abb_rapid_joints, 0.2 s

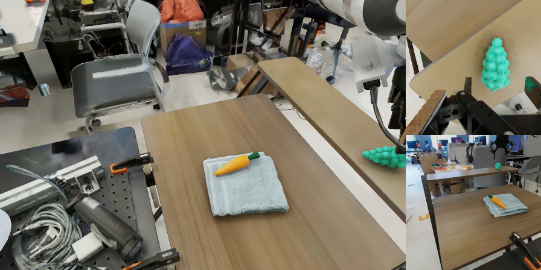R joints 9 53 -23 -61 15 122 23, 813 -89 189, 16 -10 -98, 56 83 1, 67. Camera 364 -329 531, 20 70 -69, 96 -27 0
MoveAbsJ [8.7,53.3,-23.0,-61.2,14.7,122.0,22.7], vmax, fine, tool0;
g_MoveTo 66.9;

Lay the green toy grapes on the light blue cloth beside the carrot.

MoveAbsJ [7.8,58.3,-23.5,-54.0,14.2,120.1,25.9], vmax, fine, tool0;
g_MoveTo 66.4;
